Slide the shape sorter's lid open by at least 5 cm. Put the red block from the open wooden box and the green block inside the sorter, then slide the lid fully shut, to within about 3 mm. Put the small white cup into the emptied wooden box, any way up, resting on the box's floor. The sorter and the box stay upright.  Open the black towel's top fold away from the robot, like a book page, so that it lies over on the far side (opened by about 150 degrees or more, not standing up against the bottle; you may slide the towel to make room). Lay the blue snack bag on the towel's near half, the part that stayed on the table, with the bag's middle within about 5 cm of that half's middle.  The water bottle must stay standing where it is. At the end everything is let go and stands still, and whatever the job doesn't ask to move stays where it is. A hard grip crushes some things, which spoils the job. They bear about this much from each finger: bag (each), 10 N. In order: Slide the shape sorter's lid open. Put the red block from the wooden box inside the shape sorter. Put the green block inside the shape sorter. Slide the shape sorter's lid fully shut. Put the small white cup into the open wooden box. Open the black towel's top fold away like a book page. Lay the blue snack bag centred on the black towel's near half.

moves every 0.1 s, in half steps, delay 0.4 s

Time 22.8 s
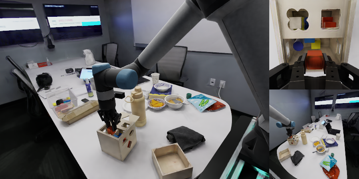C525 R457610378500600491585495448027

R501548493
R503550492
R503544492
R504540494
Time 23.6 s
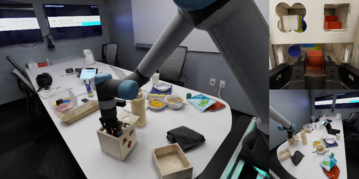C525 R457621377500600491585495448027

R502520495
R502512495500500500514
R502506495500500500505
R503504497500500500505
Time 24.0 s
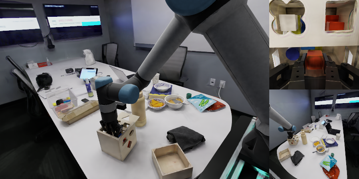C525 R457625377500600491585495448027

R501502497500500500505
hold
hold
hold
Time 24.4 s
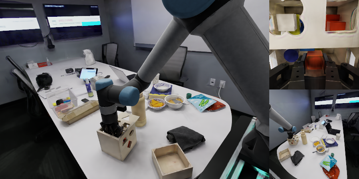C525 R457627376500600491585495448030

hold
hold
hold
hold
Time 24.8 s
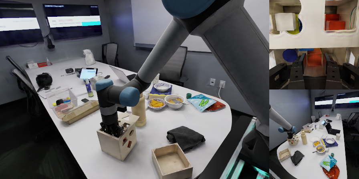C525 R457627376501600491585495448032

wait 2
R499486503
R499474503
R498462505
R498454505
R498460505
R499458507
R499456507
R497452508
R497448508
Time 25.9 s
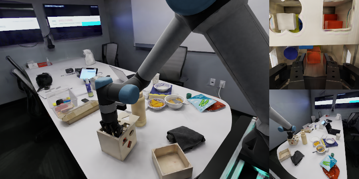C525 R457624376501600491585494448032

R497456508
R499456507
R499454507
R499452507
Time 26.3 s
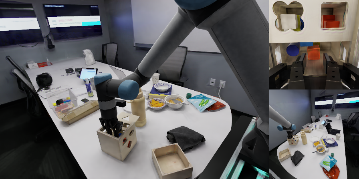C525 R457620376501600491585494448032

R497448508
R499458507
R499456507502500499519
R499454507502500499519
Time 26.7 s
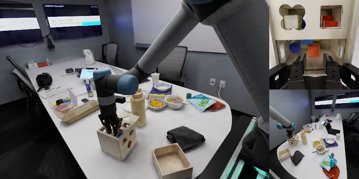C525 R457615377501600491585494448032

R497450508502500499519
R499460507501500502519
R498470505501500502506
R498480505
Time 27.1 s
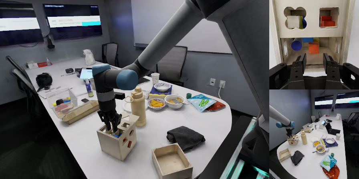C525 R457610377501600491585494448032

R498488505
R498490505
R500492504
R499494503
